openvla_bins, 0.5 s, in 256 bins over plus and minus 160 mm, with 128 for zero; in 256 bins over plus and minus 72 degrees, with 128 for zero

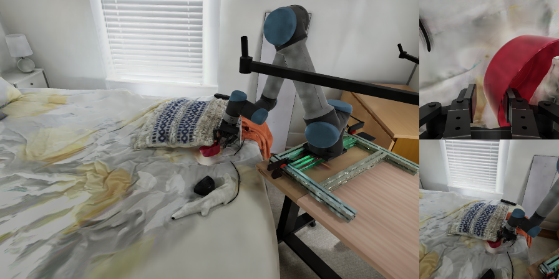R 61 28 1338, -26 80 54, -96 -26 -7, 26. Camera 800, 0 -84 -54

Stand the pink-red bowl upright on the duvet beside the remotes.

133 133 125 127 132 121 42
